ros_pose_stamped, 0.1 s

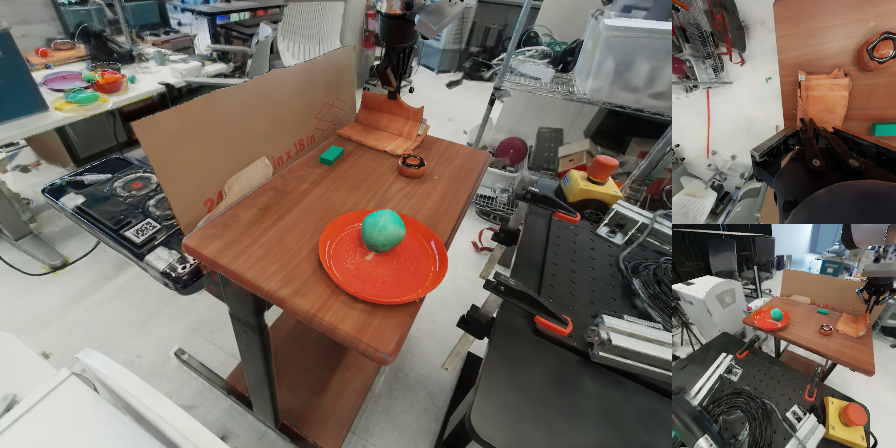R 692 -201 101, -3 -20 -98, 2 98 -20, 9. Camera 385 506 347, 40 -65 -65, -82 -56 6
pose: {position: {x: 0.6921, y: -0.2012, z: 0.1010}, orientation: {x: -0.009, y: -0.995, z: 0.099, w: 0.013}}
gripper: {position: 0.0091}

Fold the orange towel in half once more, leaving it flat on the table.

pose: {position: {x: 0.6817, y: -0.1642, z: 0.0972}, orientation: {x: -0.014, y: -0.986, z: 0.168, w: 0.003}}
gripper: {position: 0.0001}
